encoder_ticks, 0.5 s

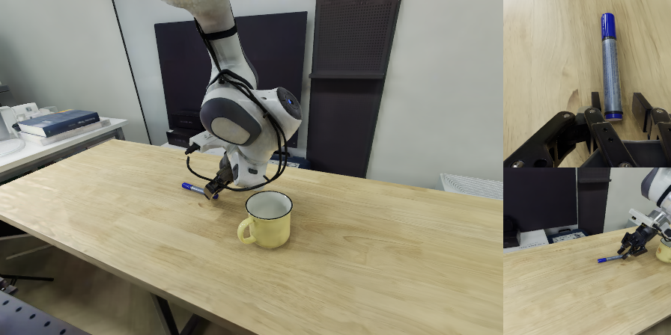R joints -22 48 7 -111 59 138 33, 560 -25 22, 14 64 -75, 98 -22 0, 38. Camera 81 -334 393, 81 33 -48, 34 -94 -6
1795,2596,2131,787,2715,3623,2428,38

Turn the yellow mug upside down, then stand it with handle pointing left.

1896,2477,2025,801,2327,3495,2468,38
